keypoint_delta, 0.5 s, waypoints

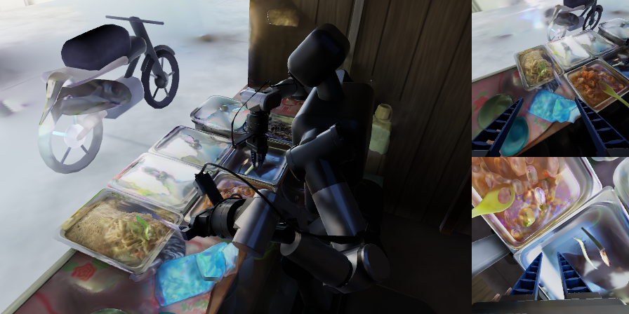R 87 830 1105, -1 98 -22, -51 19 84, 30. L -101 637 614, -56 57 60, 75 4 65, 101. Camera 926, 0 58 82, 100 0 0

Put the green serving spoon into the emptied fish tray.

R487467386521495492571499517
